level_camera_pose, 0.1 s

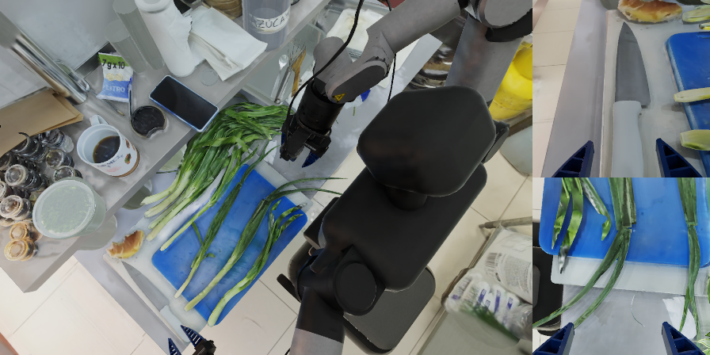R 79 781 267, -22 93 -30, -81 0 59, 59. L -246 941 -208, -68 37 64, 69 0 72, 42. Camera 1019, 0 97 26, 100 0 0
R520695317478593470419500559059 L439735198432537564569500572042

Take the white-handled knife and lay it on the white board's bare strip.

R520695317478593470419501559060 L439734198433537564569500572042
